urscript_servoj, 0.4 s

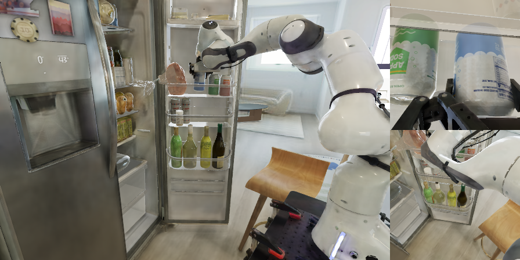R joints -48 41 39 -65 -59 134 48, 789 -403 1184, 49 -51 -70, 72 69 0, 67. Camera 62 631 1266, 56 -77 -31, -80 -59 2
servoj([-0.8388, 0.7156, 0.6748, -1.1419, -1.0373, 2.3406, 0.8354])
rq_move(61)

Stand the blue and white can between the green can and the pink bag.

servoj([-0.8258, 0.7656, 0.6907, -1.0959, -1.0097, 2.3121, 0.7734])
rq_move(178)
